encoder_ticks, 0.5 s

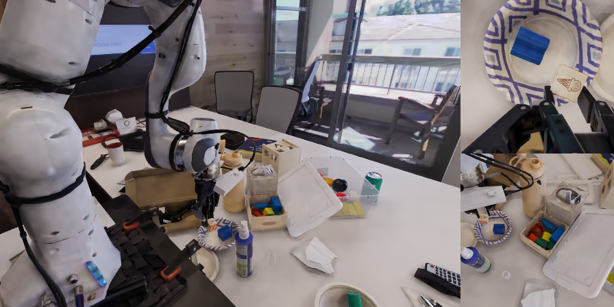R joints 3 30 -3 -152 -25 177 -82, 355 27 87, -8 -5 -100, -95 -30 9, 32. Camera -17 -483 632, 62 65 -43, 71 -70 -3
2084,2394,2014,320,1759,4063,1109,32

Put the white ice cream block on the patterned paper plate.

2129,2403,1978,323,1753,4082,1125,20
